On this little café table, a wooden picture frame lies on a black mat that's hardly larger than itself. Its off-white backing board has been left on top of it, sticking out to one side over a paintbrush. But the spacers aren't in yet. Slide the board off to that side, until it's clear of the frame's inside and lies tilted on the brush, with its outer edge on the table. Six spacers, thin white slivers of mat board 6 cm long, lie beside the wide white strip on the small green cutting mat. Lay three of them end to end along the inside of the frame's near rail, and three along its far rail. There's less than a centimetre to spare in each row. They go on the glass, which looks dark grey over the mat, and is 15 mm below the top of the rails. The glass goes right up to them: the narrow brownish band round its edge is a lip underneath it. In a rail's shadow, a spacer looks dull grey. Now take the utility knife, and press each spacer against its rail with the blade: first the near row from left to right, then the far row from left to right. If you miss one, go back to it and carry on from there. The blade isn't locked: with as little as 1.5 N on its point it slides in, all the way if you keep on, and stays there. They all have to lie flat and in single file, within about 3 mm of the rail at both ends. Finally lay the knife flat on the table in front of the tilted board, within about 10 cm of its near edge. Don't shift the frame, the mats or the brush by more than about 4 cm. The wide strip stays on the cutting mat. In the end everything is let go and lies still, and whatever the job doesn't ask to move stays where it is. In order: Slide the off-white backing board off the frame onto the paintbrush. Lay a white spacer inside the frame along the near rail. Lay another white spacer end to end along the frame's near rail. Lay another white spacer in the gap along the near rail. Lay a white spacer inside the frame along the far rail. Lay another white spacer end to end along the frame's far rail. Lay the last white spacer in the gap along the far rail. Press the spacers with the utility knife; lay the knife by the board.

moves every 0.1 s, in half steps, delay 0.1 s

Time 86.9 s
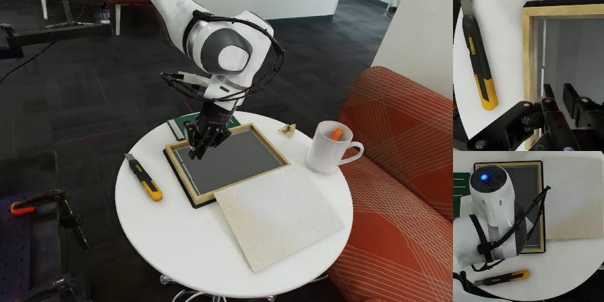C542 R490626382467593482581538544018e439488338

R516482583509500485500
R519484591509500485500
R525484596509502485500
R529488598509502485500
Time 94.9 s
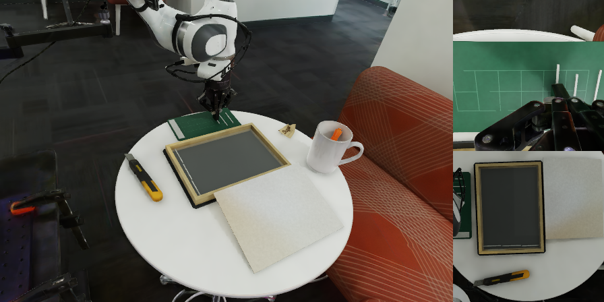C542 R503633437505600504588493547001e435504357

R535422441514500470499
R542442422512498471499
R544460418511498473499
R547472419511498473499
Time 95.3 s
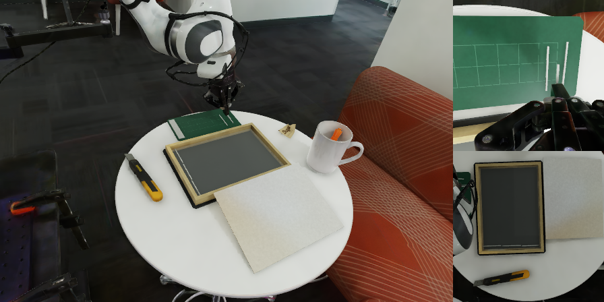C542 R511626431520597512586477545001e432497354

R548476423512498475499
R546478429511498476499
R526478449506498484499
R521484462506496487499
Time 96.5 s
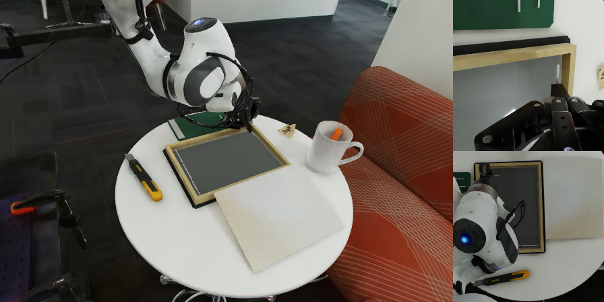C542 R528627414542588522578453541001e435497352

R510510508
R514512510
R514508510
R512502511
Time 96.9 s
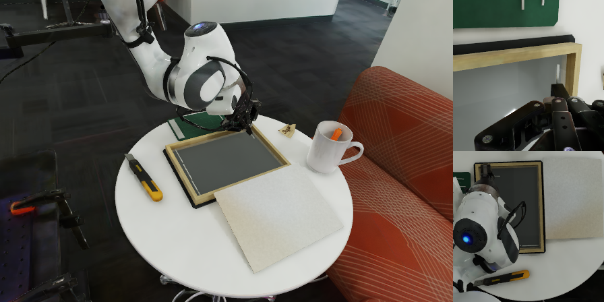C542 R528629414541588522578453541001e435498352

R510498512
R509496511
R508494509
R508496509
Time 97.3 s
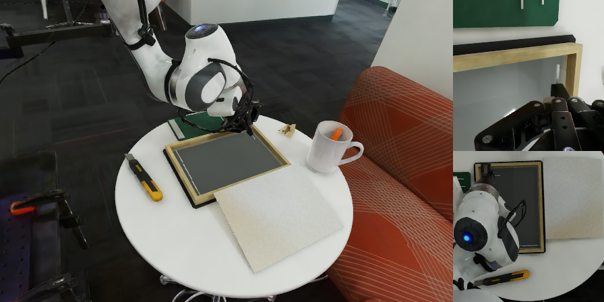C542 R528629414542588522578453541001e436499352

R505496508
R502498506
hold
hold
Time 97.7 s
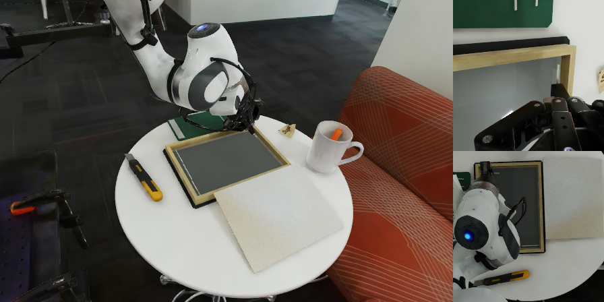C542 R529629415542588524577452542001e437499351

hold
hold
hold
hold
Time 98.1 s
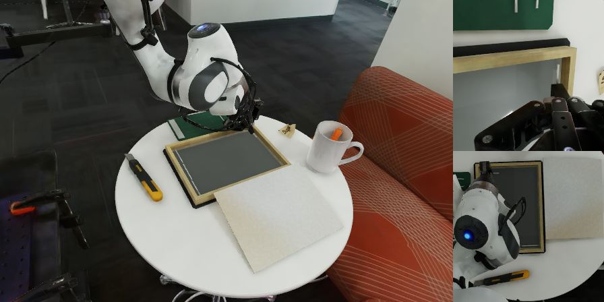C542 R529629415541588524577452542001e437499351

hold
hold
R501504502
R503510505
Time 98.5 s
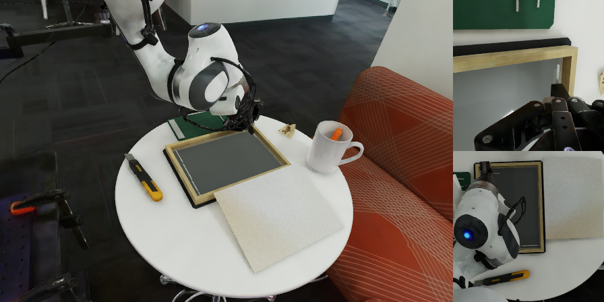C542 R529629415541588523577453543001e437499351

R504514507
R504516509
R504516509
R504516509
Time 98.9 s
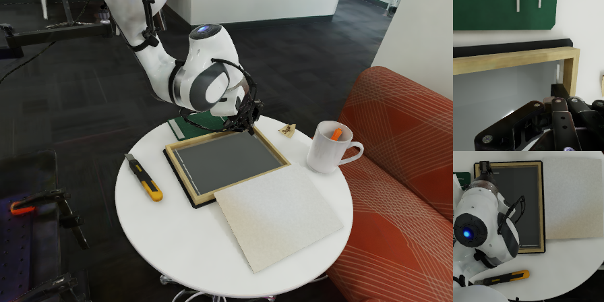C542 R529630416541588523577453543001e437500352

R504512509
R503510508
R504508507
R503506505
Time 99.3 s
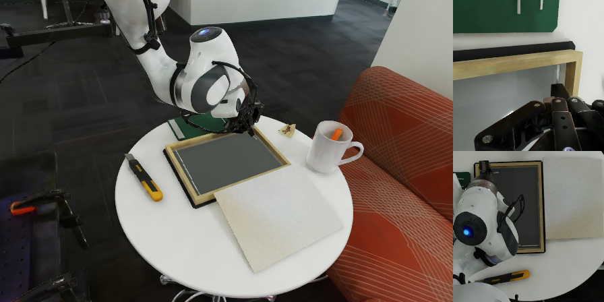C542 R530632416541588523577453543001e438502352

R503506505
R502506503
R502508503
R502508503
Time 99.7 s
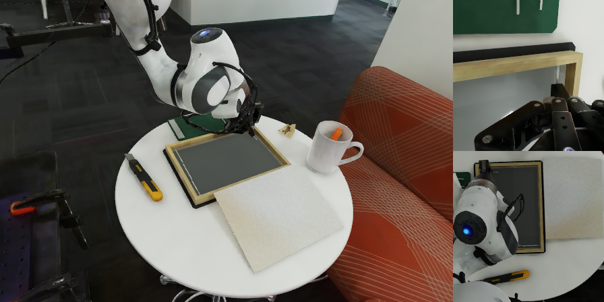C542 R530632417541588523577453543001e438503352

R502506503
R502504503
R502502503
hold
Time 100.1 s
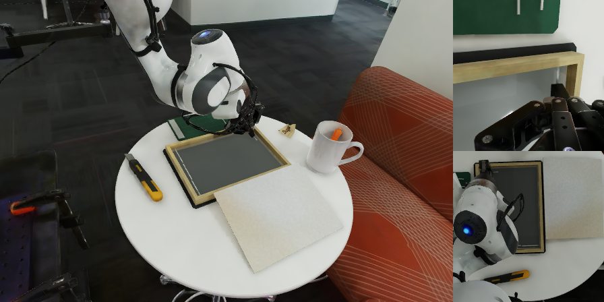C542 R530633417541588523577453543001e438503353

hold
hold
hold
hold
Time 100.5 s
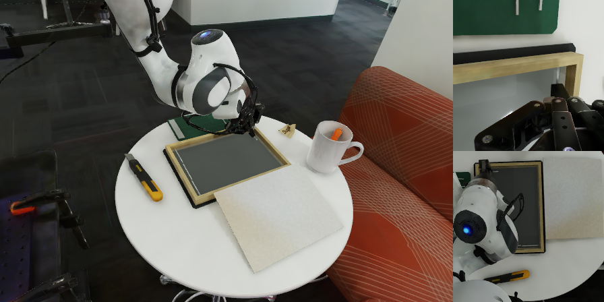C542 R531633417541588523577453543001e438503353

hold
hold
hold
R497502499500500500514
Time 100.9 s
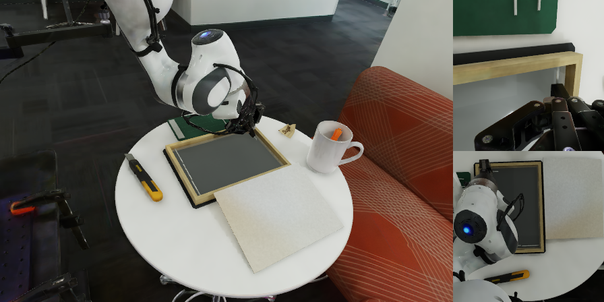C542 R531633417541588523577453542001e438504353

hold
hold
R492508496498500501492
R492508496498500501489
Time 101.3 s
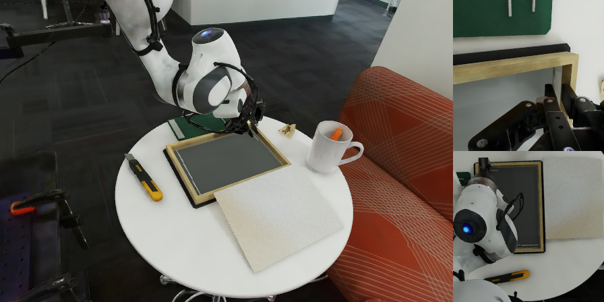C542 R531632418541588524577452542012e438504353

R492508496498500501492
R495502496
R495502496
R495502496
R495502496
R495502496
R495502496
R495502496
R490494492
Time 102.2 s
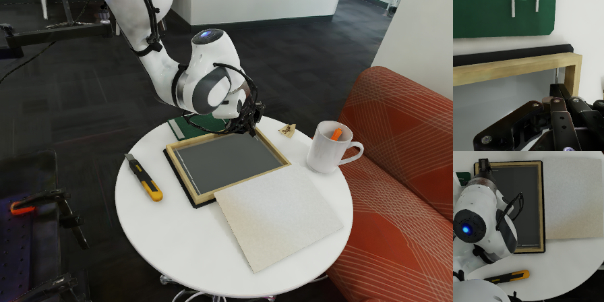C542 R531633418541588523577453542004e438504353

R483484489
R480470487498500504496
R476456485497500507514
R471438495489502517515
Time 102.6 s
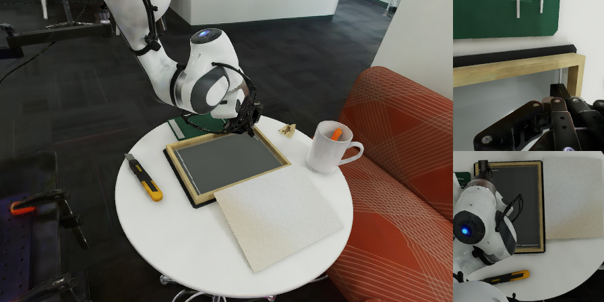C542 R529633417540589522578454543003e437502353

R466422510486502526515
R455426537483502533506
R452434558484500534500
R465450556490500528500
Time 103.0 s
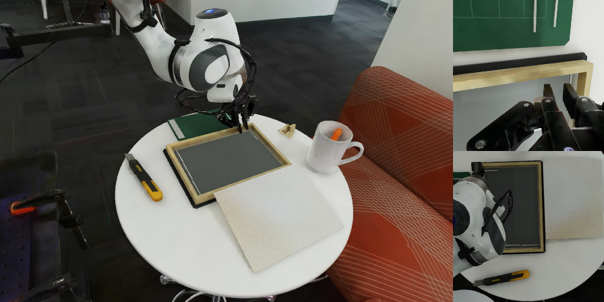C542 R521628419528595513584469545018e435497351

R469466561492502527500
R476476559490502525500
R484482559490502525500
R495492558492502520500
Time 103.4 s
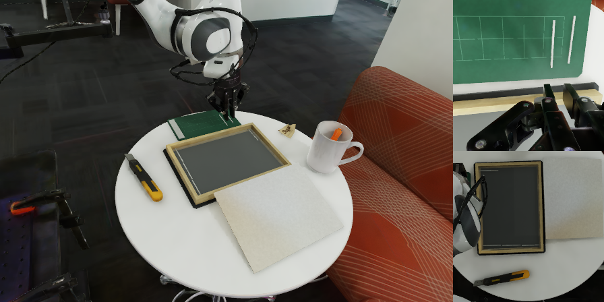C542 R510624427510599504588489546018e434497353

R504502553495502515500
R511508546496502512500
R516506539498502508500
R524500532
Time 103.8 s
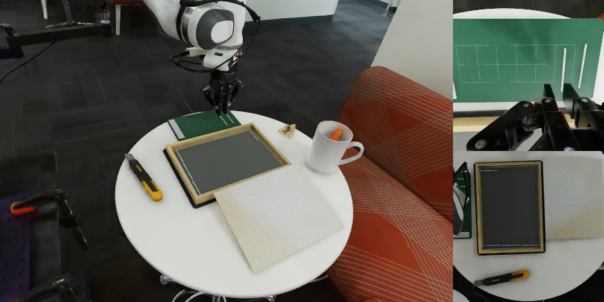C542 R505626432502600500588498547018e435502355

R528498525
R528498517
R529500515
R529500512
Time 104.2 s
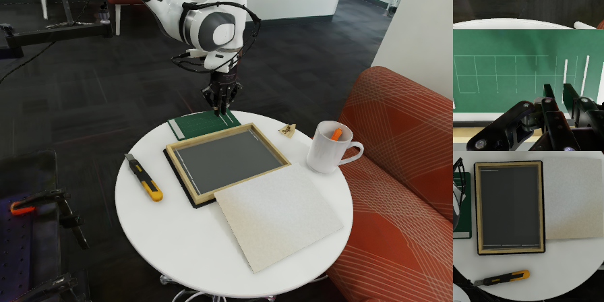C542 R505630434500600499588501547018e436506357

R529500512
R529494512
R530488514
R530484514
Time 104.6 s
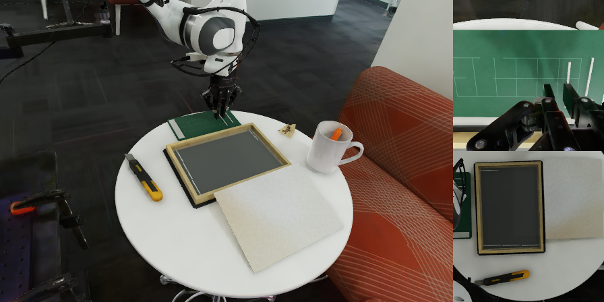C542 R505632434499600499588501547018e436508357

R530482514
R529482512
R529482512
R527484508
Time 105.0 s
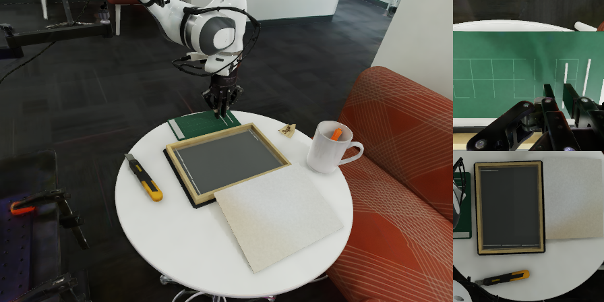C542 R506631436500600500588500547018e436508357

R521490503
R513498498
R505502497
hold
